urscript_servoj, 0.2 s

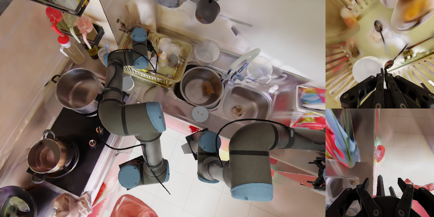R joints -205 -93 -100 -80 90 15, -331 -618 224, 0 4 -100, -76 65 3, 88. L joints -105 -121 -83 -63 99 57, 637 -41 101, 7 12 -99, -95 -30 -10, 5. Camera 27 32 1171, 24 -10 -97, -38 -92 0
servoj([-3.5790, -1.6238, -1.7440, -1.3983, 1.5712, 0.2674]) # right
rq_move(0) # right
servoj([-1.8389, -2.1205, -1.4549, -1.1070, 1.7335, 0.9944]) # left
rq_move(240) # left

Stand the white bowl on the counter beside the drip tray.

servoj([-1.8704, -2.0264, -1.4237, -1.2321, 1.7060, 0.9757]) # left
rq_move(254) # left
